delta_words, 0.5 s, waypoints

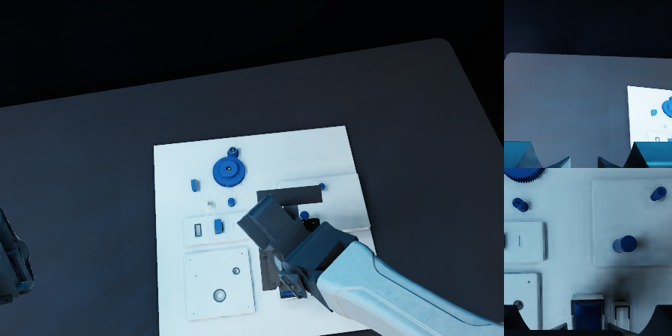R 63 729 142, -3 94 34, 99 0 10, 46. L -287 518 126, -19 63 75, 97 1 23, 31. Camera 769, 0 91 42, 100 0 0

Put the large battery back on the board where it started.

R left 1 up 1 tipaway 0 close 1 L right 0 close 1
